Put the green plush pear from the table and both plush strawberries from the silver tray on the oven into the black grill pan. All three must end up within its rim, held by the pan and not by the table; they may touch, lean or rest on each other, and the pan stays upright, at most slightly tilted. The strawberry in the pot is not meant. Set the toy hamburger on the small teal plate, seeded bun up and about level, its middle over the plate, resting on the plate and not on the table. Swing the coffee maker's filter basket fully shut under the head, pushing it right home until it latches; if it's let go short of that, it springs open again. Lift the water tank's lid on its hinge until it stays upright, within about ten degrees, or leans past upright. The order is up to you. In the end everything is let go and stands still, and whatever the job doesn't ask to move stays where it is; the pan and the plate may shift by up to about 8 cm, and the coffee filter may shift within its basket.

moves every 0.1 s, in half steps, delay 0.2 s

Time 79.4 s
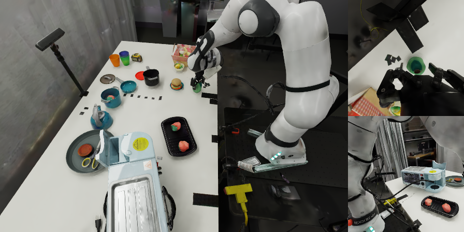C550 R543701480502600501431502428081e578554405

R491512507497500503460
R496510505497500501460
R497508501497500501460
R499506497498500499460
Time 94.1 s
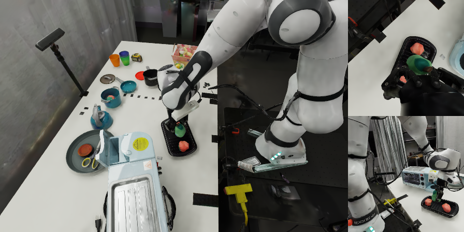C550 R511693380519595475423499437055e573541370

R499540504
R499538504
R496530505
R493528506
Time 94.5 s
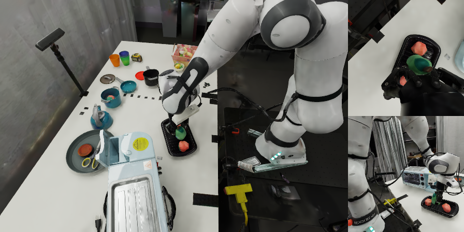C550 R512698380519595475422500438055e570544370

R493528506
R493530506
R495530507
R495528507
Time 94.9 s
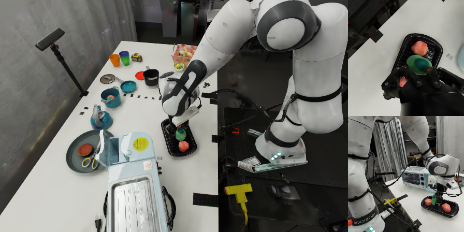C550 R512700380519595475422500438055e568545370

R495524507
R493518506
R493514506502500501523
R493512506502500501523
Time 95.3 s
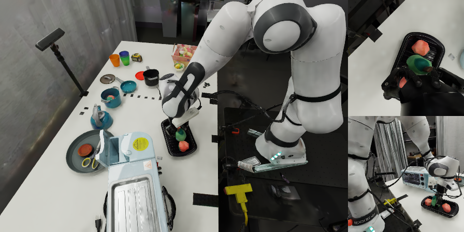C550 R512702380520595475422500438055e567546371

R496512505502500501523
R498512506502500501517
R499510504500500500509
R499506502
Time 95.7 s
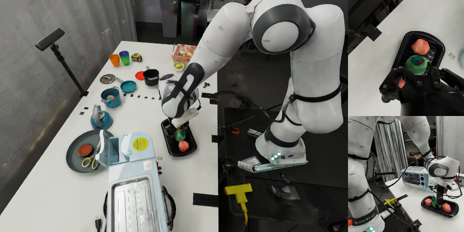C550 R511703380519595476422500438073e566547371

hold
hold
hold
hold
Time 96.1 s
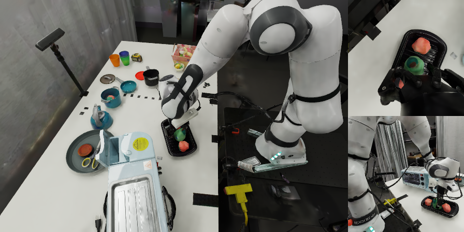C550 R511704381519595476422500438078e566547371

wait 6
R498472506
R491448512
R486414518500500500510
R489388523501500498510
R496370522511500504508
R503364519522500511500
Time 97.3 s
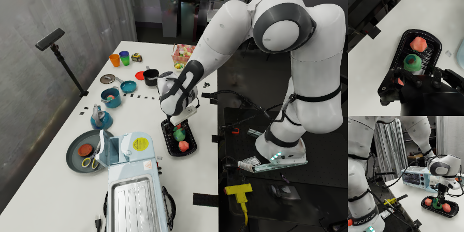C550 R508697382517595475422498438088e570544371

R515374506525502512500
R526386495525502512500
R529422492520502508500
R527456496516502504500
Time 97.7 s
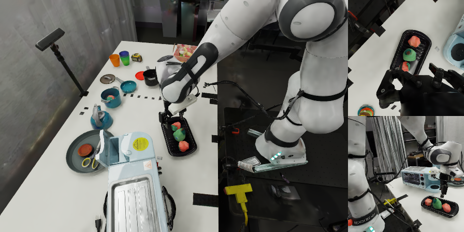C550 R504681385511598482422497437088e579537369

R524484499511504500500
R520498504509504499500
R515504506507504498500
R510502506507504498500
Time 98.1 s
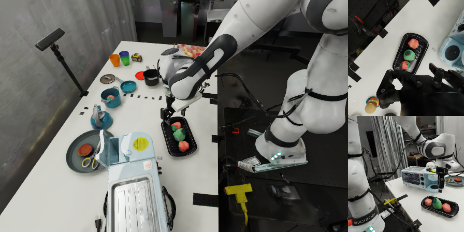C550 R506673384508599486423498437088e588532366

R507498503
R504496500
R503496499
R503496499
